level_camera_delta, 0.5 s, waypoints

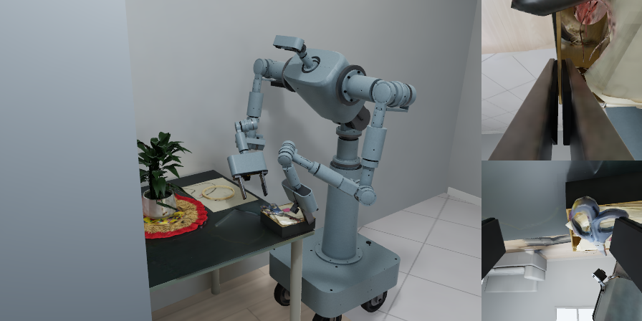R 59 757 1667, 23 76 -60, 93 0 36, 87. L 272 819 1561, 37 91 21, -49 0 87, 2. Camera 873, 0 34 94, 100 0 0

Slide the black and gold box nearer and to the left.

R502501499501500499499 L529501488500509500498
